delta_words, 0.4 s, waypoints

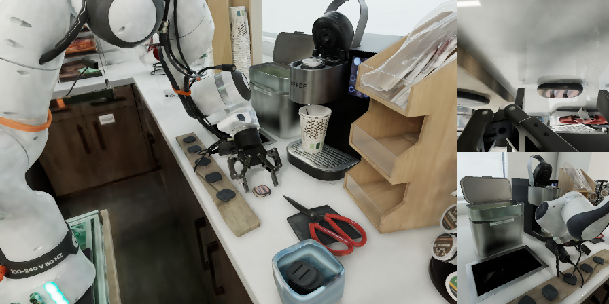R 49 466 617, 19 65 -74, 97 1 25, 74. Camera 478, -4 49 87, 100 9 0

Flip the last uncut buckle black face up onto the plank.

R up 2 near 1 tipaway 0 open 1
